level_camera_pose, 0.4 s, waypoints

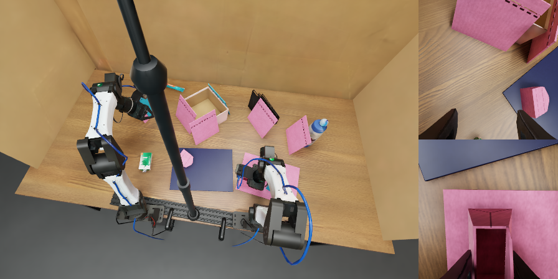R 201 956 286, -19 98 8, 30 -2 95, 30. L -258 785 537, 52 82 23, 75 -31 -58, 47. Camera 1003, 1 89 46, 100 -1 0
R550739321481598508530498595030 L435696384552582523575469442047

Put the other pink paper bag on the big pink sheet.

R550740321479598506529500596060 L435696384552582523575469442046
